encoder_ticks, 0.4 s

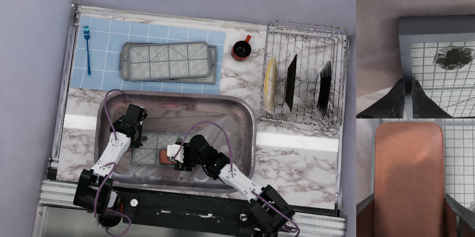R joints 51 102 52 6 -34 -29, 196 76 53, -7 82 -56, 100 8 -2, 52. L joints -14 92 53 -47 1 -16, 231 243 27, 5 -2 -100, 6 -100 2, 7. Camera 148 55 1505, 14 2 -99, 13 -99 0
2632,3205,2642,2116,1661,1723,52,1893,3099,2650,1516,2063,1869,7

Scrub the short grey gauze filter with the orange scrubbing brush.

2645,3223,2686,2069,1678,1730,11,1898,3111,2638,1548,2055,1863,0
